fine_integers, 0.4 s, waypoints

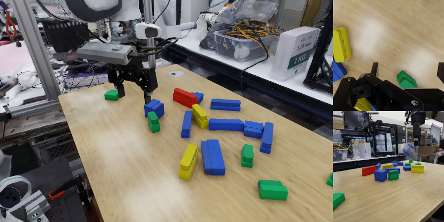R 411 95 209, -2 -2 -100, -47 88 -1, 88. Camera 217 -393 503, 44 71 -55, 84 -55 -5
41136,9536,20900,7606,-30255,214,8760

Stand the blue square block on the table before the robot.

47066,15021,17449,16672,-28219,-1098,8760
